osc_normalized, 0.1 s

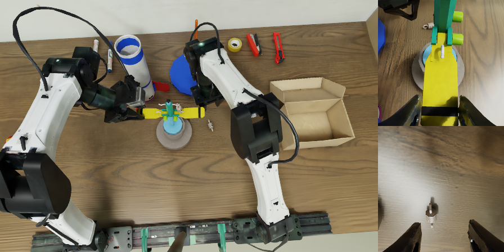R 399 -117 72, -16 -12 -98, 27 -96 7, 39. L 341 98 186, -8 -70 -71, -100 6 6, 29. Camera 54 -25 835, 34 -2 -94, -7 -100 0

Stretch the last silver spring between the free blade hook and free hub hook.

[-0.036, 0.006, 0.013, -0.007, 0.003, -0.007, 0.21, 0.000, 0.000, 0.000, 0.000, 0.000, 0.000, 0.62]
